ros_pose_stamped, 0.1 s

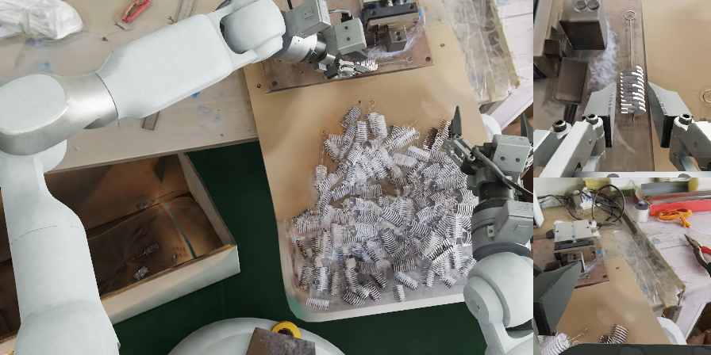R 533 -214 173, 95 13 -27, 14 -99 0, 98. L 636 -18 20, 29 -65 -70, -91 -40 0, 28. Camera 109 30 1090, 25 6 -97, 25 -97 0
right_pose: {position: {x: 0.5330, y: -0.2144, z: 0.1733}, orientation: {x: -0.796, y: -0.057, z: -0.601, w: 0.040}}
right_gripper: {position: 0.0984}
left_pose: {position: {x: 0.6362, y: -0.0176, z: 0.0197}, orientation: {x: 0.773, y: -0.503, z: 0.324, w: 0.210}}
left_gripper: {position: 0.0282}

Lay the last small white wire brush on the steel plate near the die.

left_pose: {position: {x: 0.6355, y: -0.0163, z: 0.0243}, orientation: {x: 0.773, y: -0.503, z: 0.324, w: 0.210}}
left_gripper: {position: 0.0318}
